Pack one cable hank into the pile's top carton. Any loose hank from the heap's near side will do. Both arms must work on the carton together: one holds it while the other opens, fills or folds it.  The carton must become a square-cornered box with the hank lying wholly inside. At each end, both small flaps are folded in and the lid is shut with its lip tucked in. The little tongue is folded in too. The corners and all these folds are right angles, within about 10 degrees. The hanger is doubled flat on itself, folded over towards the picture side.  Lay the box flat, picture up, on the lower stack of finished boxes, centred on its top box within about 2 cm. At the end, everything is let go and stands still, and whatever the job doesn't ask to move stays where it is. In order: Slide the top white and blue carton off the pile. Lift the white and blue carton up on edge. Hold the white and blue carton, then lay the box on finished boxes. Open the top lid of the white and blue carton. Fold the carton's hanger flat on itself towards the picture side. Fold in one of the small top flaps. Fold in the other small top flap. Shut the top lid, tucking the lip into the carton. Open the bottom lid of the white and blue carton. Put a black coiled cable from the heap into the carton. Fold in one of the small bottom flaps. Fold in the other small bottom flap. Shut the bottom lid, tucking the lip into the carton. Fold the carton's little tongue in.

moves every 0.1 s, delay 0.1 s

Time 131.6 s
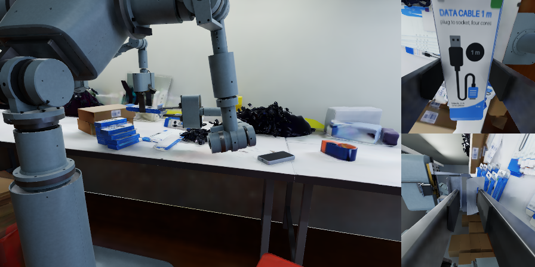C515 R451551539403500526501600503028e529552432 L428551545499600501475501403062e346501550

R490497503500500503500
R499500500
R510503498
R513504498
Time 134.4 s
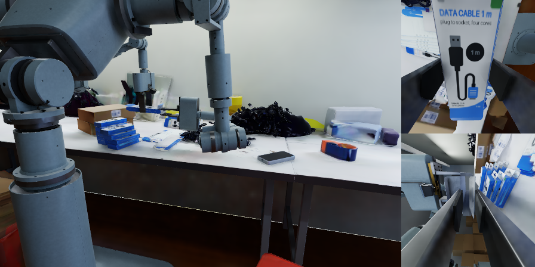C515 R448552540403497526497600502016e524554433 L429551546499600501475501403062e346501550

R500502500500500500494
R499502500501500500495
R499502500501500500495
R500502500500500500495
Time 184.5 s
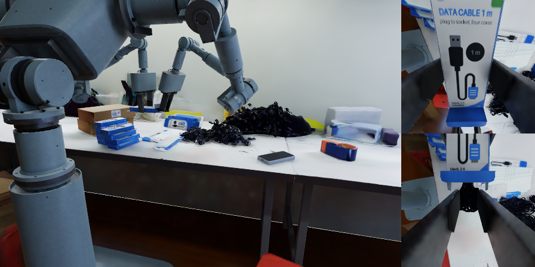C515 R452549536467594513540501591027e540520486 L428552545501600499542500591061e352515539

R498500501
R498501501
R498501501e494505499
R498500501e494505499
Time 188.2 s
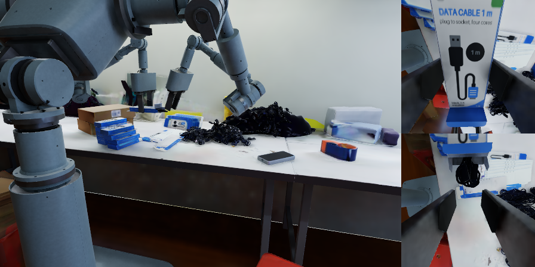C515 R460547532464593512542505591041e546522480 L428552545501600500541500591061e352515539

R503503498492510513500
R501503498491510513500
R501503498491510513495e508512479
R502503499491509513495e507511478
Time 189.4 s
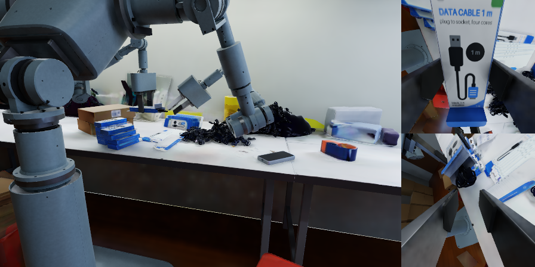C515 R462549530419558509553566554031e547541449 L428552545501600500541500591061e352515539

R501503499491509513500
R501502499491509513500
R501502499491509513495
R501502499491510513495
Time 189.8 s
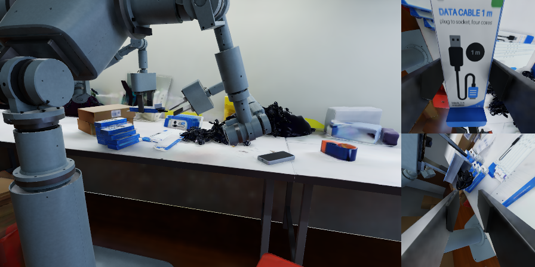C515 R462550530411544513545580539028e543546439 L428552545501600500541500591061e352515539

R501503499491510513500
R500503499491509514500
R500503499491510514500
R501502499491510513500
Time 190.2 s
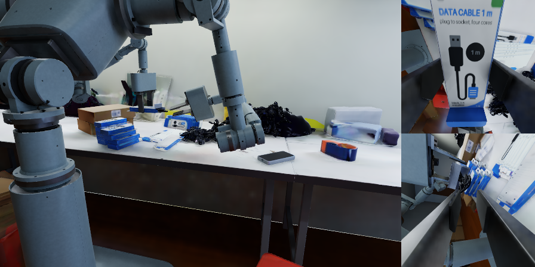C515 R462551530406527522532592523025e536550429 L428552545501600500541500591061e352515539

R501502499491509513495
R501502499491509513495
R501503499491509513500
R501503499491510514500
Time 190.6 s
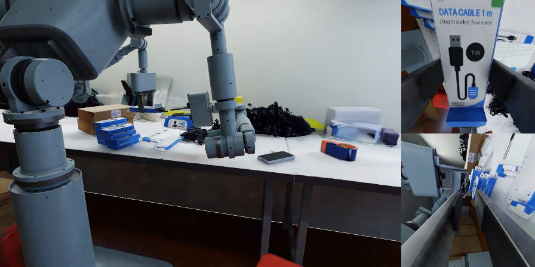C515 R463551530406512533515599507021e527554419 L428552545501600500541500591061e352515539

R499502500495506508500
R496501501498502503500
R496500502
R497500501
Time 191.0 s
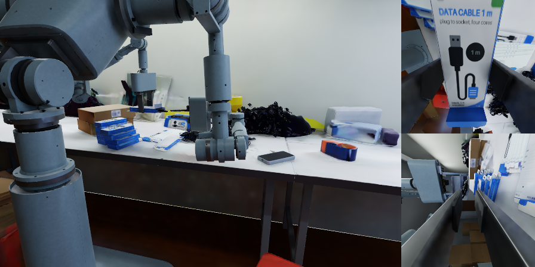C515 R462552530408505540505600499020e521555413 L428552545501600500541500591061e352515539

R498500501
R498500501
R497500501499501501500
R497500501
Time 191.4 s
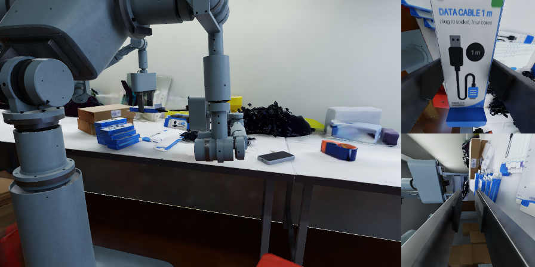C515 R461552531409504540504600499020e520555413 L428552545501600500541500591061e352515539

R498500501
R498501501
R498501501
R498500501500500501500
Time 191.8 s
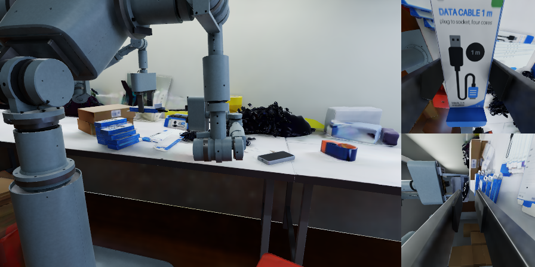C515 R460552531409504541504600499020e519556413 L428552545501600500541500591061e352515539

R498500501
R497500500499501501500
R497500501
hold
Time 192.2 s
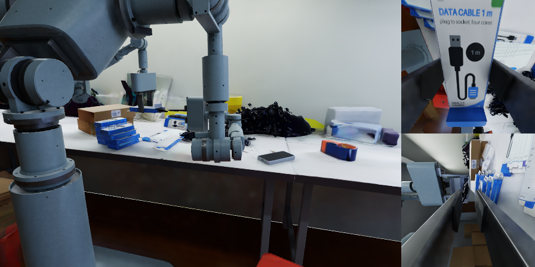C515 R459552532409503542502600498020e518556413 L428552545501600500541500591061e352515539

hold
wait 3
R495502502
R490505504
R489505504
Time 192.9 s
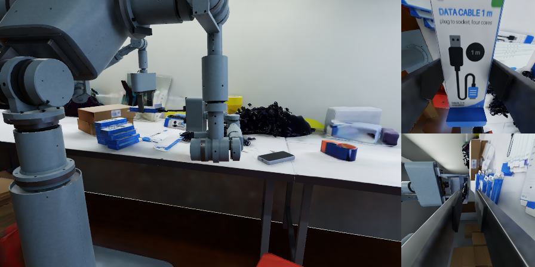C515 R458553532409503542502600497020e517556414 L428552545501600500541500591061e352515539

R488502504
R488500505
R488500506
R491500504
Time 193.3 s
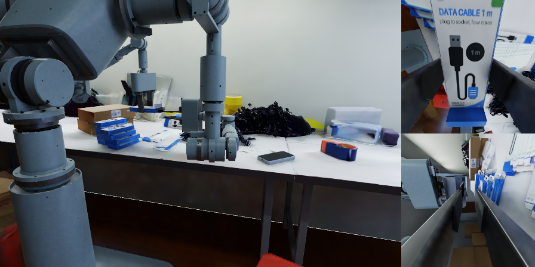C515 R452554535409503542502600498020e514557416 L428552545501600500541500591061e352515539

R490500504
R488501505
R487500505
R491500504
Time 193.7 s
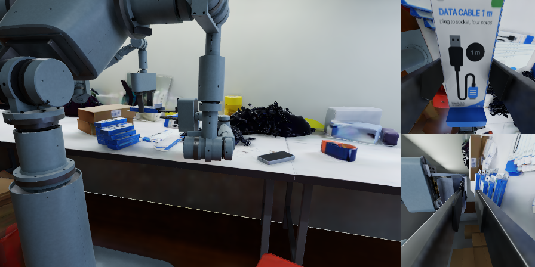C515 R447554537409503542502600498020e512557417 L428552545501600500541500591061e352515539

R491500504
R488500505
R491499504
R491500503
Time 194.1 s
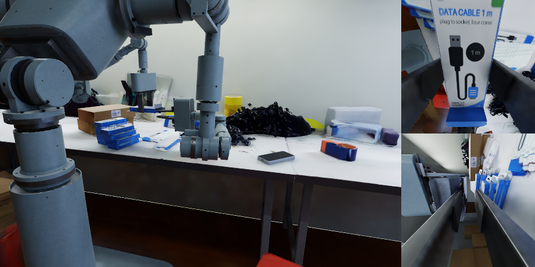C515 R444554538409503542502600498020e510557419 L428552545501600500541500591061e352515539

R489500504
R492499503
R502500499
R509500497
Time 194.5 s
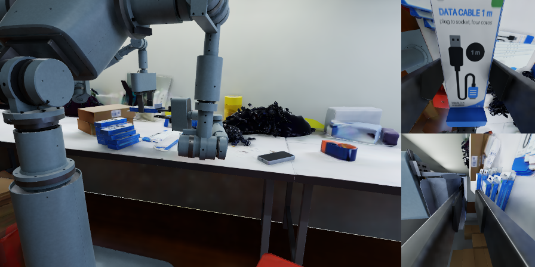C515 R441554539409503542502600498020e508557420 L428552545501600500541500591061e352515539

R510499496
R509499497
R508500497
R507500497
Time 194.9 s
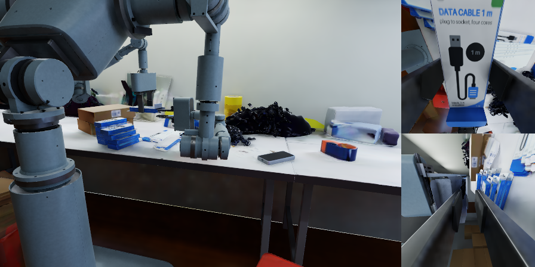C515 R445554538409503542502600498020e510557419 L428552545501600500541500591061e352515539

R505500498
R505500499
R506500499
R506500500
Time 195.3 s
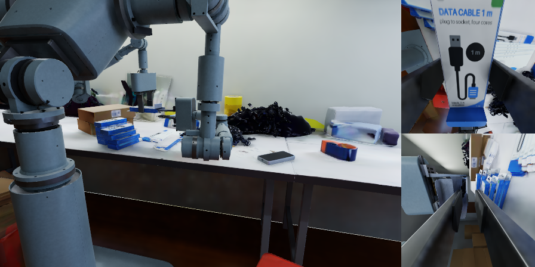C515 R446554538409503542502600498020e511557419 L428552545501600500541500591061e352515539

R505500500
R505500500
R504500500
R504500500
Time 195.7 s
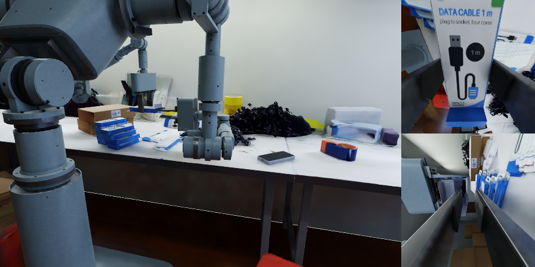C515 R449554537409503542502600497020e512557418 L428552545501600500541500591061e352515539

R503499500
R503500499
R503500499
R503500500
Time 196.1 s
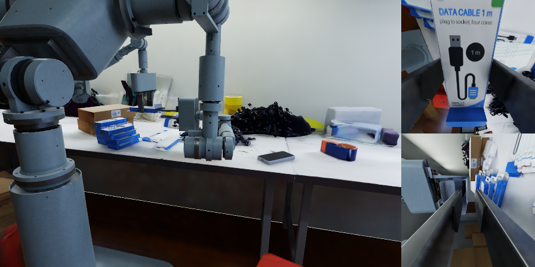C515 R450554537409503542502600497020e513557418 L428552545501600500541500591061e352515539

R502500500
R502500500
R503500500
R503500500
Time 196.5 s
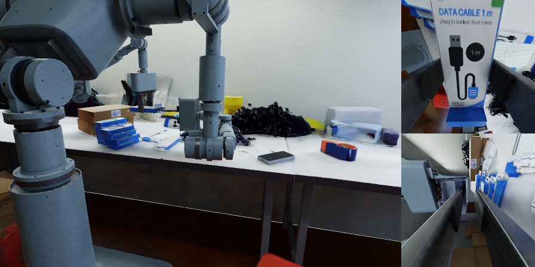C515 R451554537409503542502600497020e513557418 L428552545501600500541500591061e352515539

R503500500
R503500500
R502500500
R502500500
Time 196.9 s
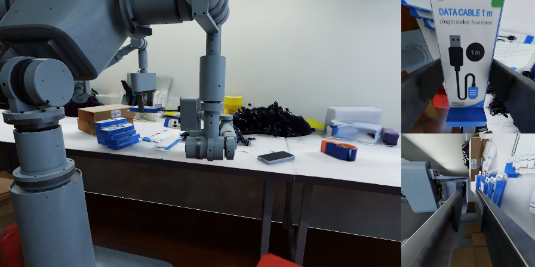C515 R452554537409503542502600497020e514557418 L428552545501600500541500591061e352515539

hold
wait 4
R502500506
R504500511
R505499513
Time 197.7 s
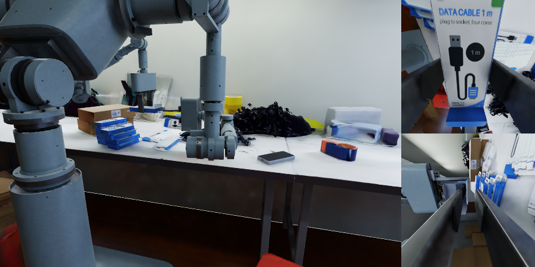C515 R453554538409503542502600497020e514557419 L428552545501600500541500591061e352515539

R505500514
R505500514
R504500510
R500500510
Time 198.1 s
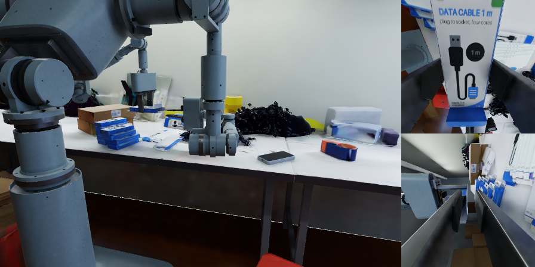C515 R455554544409503542502600497020e516556425 L428552545501600500541500591061e352515539

R498500513
R497499514
R497500512
R493500504
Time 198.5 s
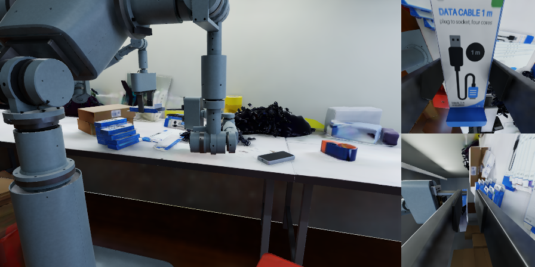C515 R455554548409503542502600497020e516556429 L428552545501600500541500591061e352515539

R489500496
R489499495
R492500492
R494499489
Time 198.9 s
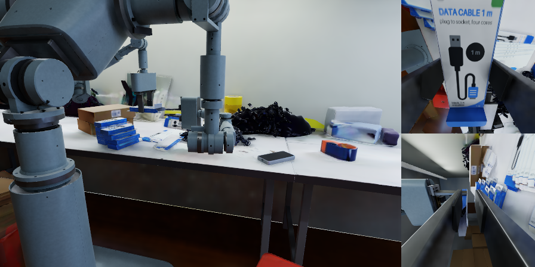C515 R451554548409503542502600498020e514556429 L428552545501600500542500591061e352515539

R494500488
R491500493
R488500497
R488500500
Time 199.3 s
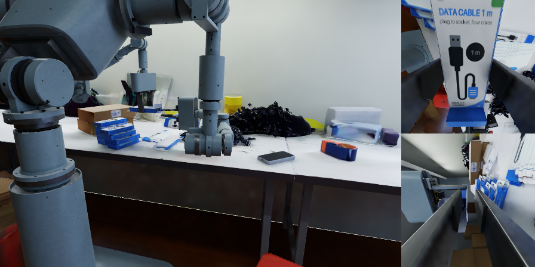C515 R448554545410503542502600497020e512557425 L427552545500600500541500591061e352515539

R488500500
R497499496
R506499492
R509499490
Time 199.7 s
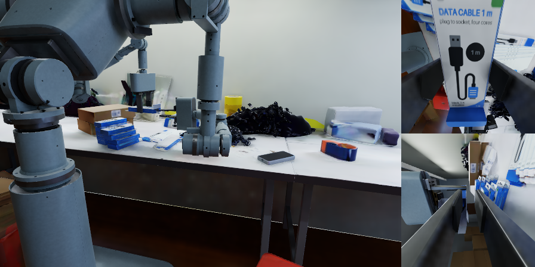C515 R447554545410504543503600497020e511557424 L426552545499600499542501591061e351515540

R509499490
R510500491
R506500490
R502500487
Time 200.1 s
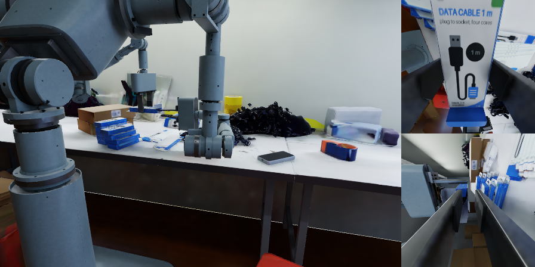C515 R449553540409503542502600498020e512557421 L427552545500600499542501591061e352515539

R500500486
R500500486
R500500486
R500501489
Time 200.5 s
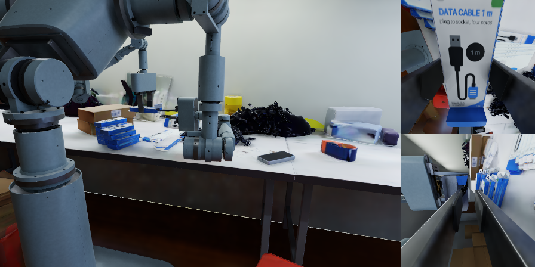C515 R449553533409503542502600498020e512557415 L427552545500600499542501591061e352515539

R498500490
R496500487
R495500486
R494500487
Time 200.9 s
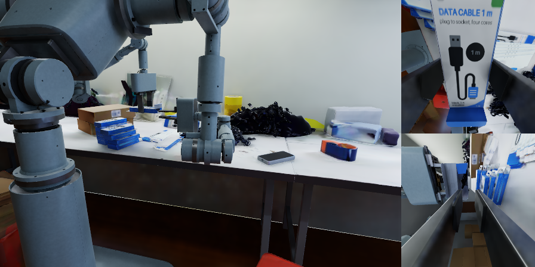C515 R448553529409503542502600498020e511557410 L427552545500600499542501591061e352515539

R494500487
R494500487
R496500491
R493500498
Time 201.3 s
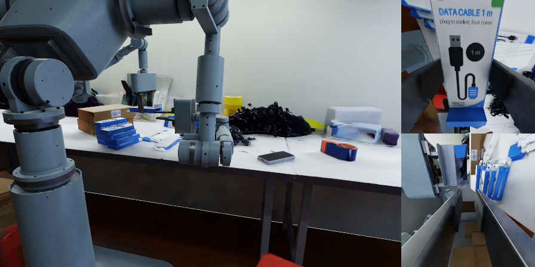C515 R446553523409503542502600497020e509556405 L427552545500600499542501591061e352515539

R488500502
R486500503
R487500503
R495500507
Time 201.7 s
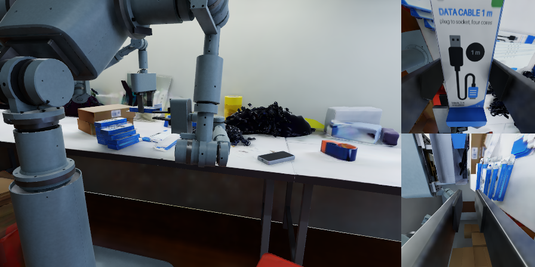C515 R441553524409503542502600498020e507557406 L427552545500600499542501591061e352515539

R502500512e497502513
R505500514e498501514
R504500511
R500500511
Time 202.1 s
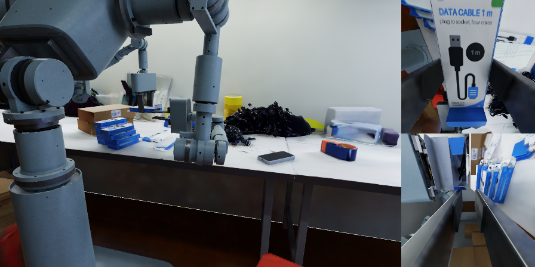C515 R441554528409503541502600498020e506557410 L427552545500600500541500591061e352515539

R496500513
R497499508
R495499506
R491501508
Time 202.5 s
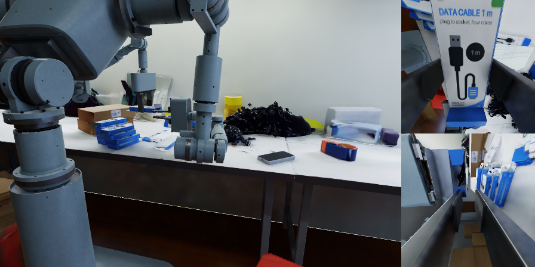C515 R441554532409503541502600498020e506557413 L427551547500600501540500592061e351515540

R499500504
R508499499 L501499498
R510500497 L502499497
R510500497 L502500498
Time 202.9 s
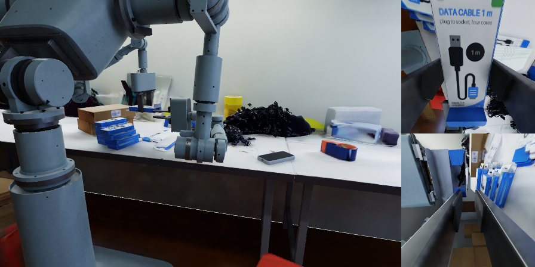C515 R441554533409503541502600498020e506557414 L427551547500600501539499592061e351514540

R509500498
R509500500
R508499499
R508499499
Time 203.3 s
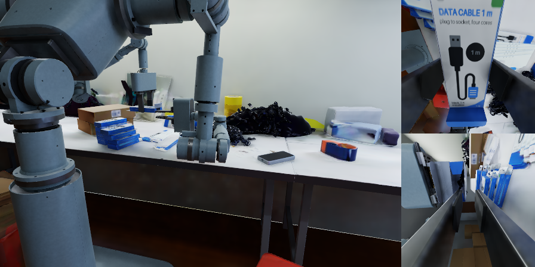C515 R445554532409503542502600497020e508557413 L428551546501600499542500591061e352514540

R507500499
R506500499
R505499500
R504500500
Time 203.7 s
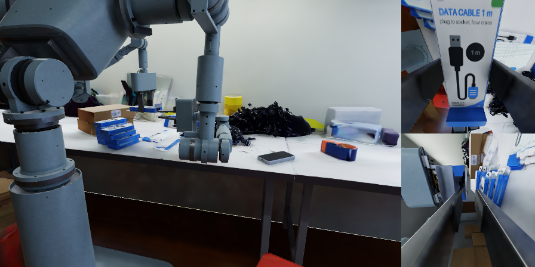C515 R448553532409503542502600497020e510557413 L428551546501600499542500591061e352514540

R506496500
R508491501
R509489502
R505494501
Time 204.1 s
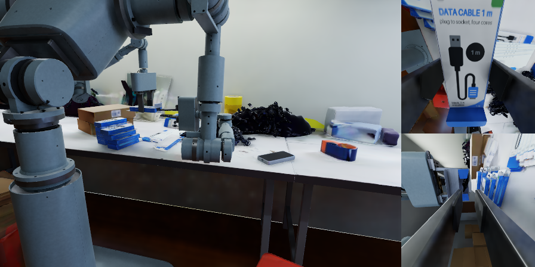C515 R450551532409503542502600497020e511557414 L428551546501600499542500591061e352514540

hold
hold
hold
R501495502500500499495
R502489504499500499495
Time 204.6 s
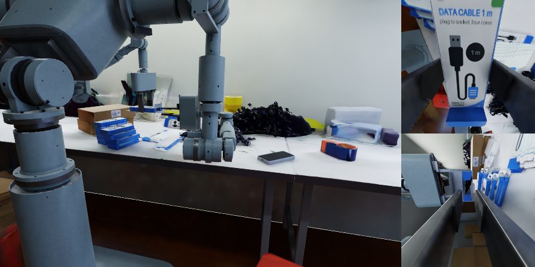C515 R451550532409503542502600497018e512557414 L428551546501600499542500591061e352514540

R503487505500500499493
R503487505500500498493
R502489504499500498495
R499489503499500496500
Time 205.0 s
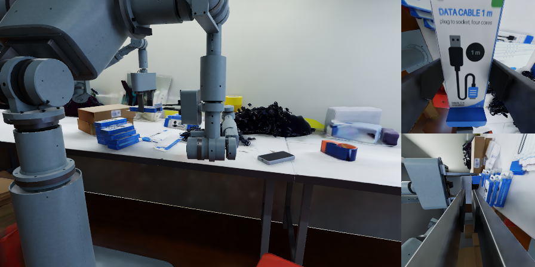C515 R453544534409506542504600496006e516556417 L428551546501600499542500591061e352514540

R497488502497500493500
R497487502497499492500
R498487501498499492500
R494491503497500491495
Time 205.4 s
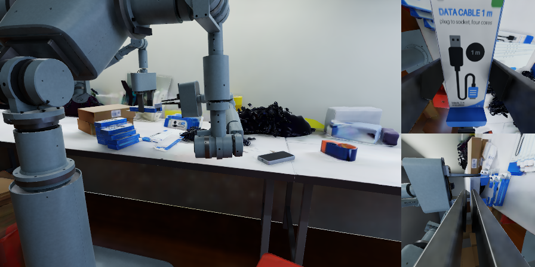C515 R452539536410517541515598491005e521555423 L428551546501600499542500591061e352514540

R489495505497500491495
R488496505498500492500
R490496504498499493500
R490499504498499494500
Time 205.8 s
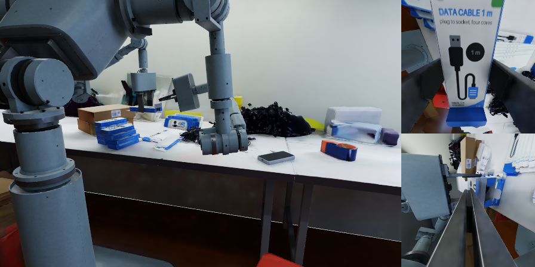C515 R448537537413529540525596486000e524554429 L428551546501600499542500591061e352514540

R488500506498500494506
R487501506498500494500
R487501505498500494500
R487501505498500494500
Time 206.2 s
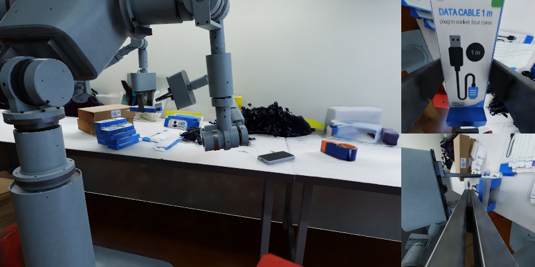C515 R442539540416540538535592482000e525553437 L428551546501600499542500591061e352514540

R493506503499500497500
R498511501500500499500
R500509500
R505503497
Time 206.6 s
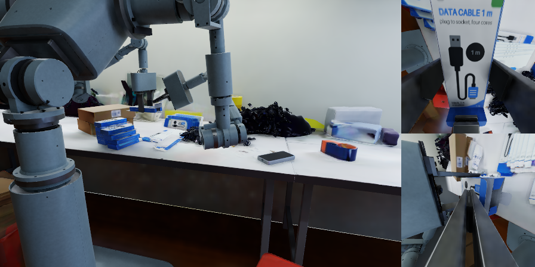C515 R440541540418543537539590481000e525552440 L428551546501600499542500591061e352514540

R511502495500500501500
R509502497
R508504497502500505500
R509506496505500510500
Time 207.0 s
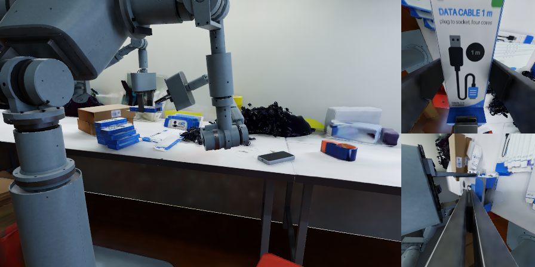C515 R443541539416538538535592484000e525553435 L428551546501600499541500591061e352514540

R507507496502500507500
R505508497502500509500e496503479
R505509498505500514500
R502512498505501515500
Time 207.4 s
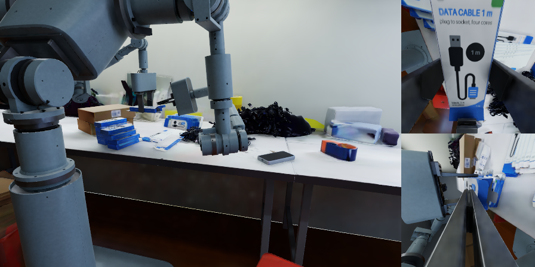C515 R447544538411522540520598491000e522555426 L428552546500600500542500591061e352514540

R499510500506501516500
R496508501504500511500
R494507503501500507500
R492503503501500504500
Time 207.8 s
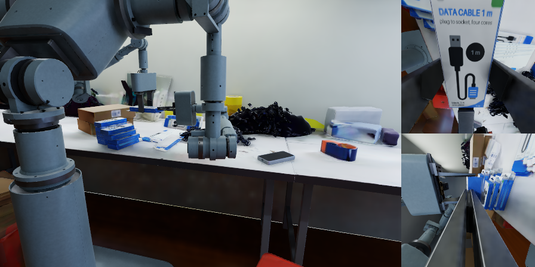C515 R445548538409505541504600497000e515557420 L428552546500600500541500591061e352514540

R492502504
R492501503
R491501503
R498501499
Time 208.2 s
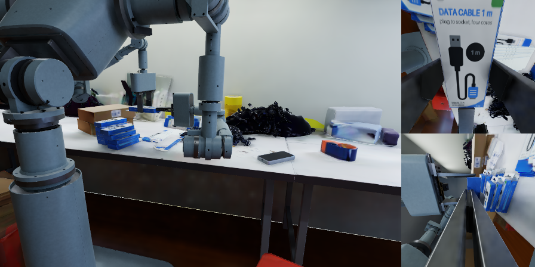C515 R443549539409503542502600498000e512557420 L426552547498600501541500591061e351514540

R505500496 L501500498
R508500495 L502499498
R508500495 L502500499
R507500496 L501500500
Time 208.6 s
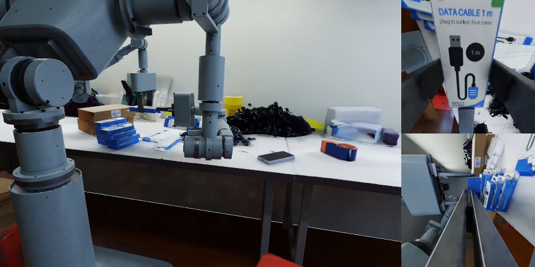C515 R445548538409502542501600498000e512557420 L427552546500600500542500591061e352515540

R506500497
R505500498
R504500497
R504500497
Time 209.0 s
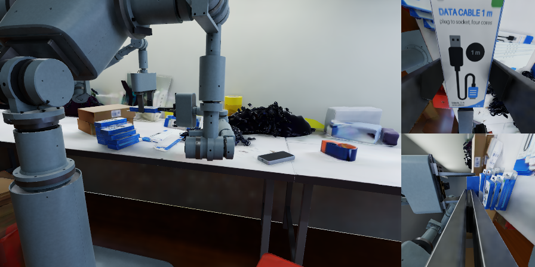C515 R447548537409503541502600498000e513557418 L428552546500600500542500591061e352515540

R505500497
R504501498
R503501498
R503500498
